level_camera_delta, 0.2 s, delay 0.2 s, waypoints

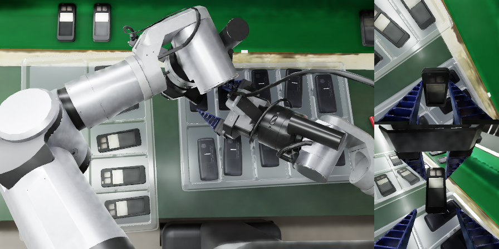R 92 764 210, -77 44 47, 49 -8 87, 73. L 17 755 252, -16 97 18, 48 -8 87, 47. Camera 862, 6 98 19, 100 -6 0

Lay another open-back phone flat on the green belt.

R486508507500501500501 L499500501500501500489
